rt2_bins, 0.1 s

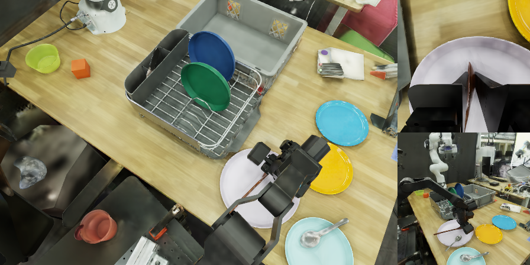R 460 -65 25, 25 21 -95, -7 -97 -24, 7. Camera 152 -9 799, 34 24 -91, 55 -84 -1

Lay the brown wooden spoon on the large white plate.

0 128 128 128 128 127 128 255
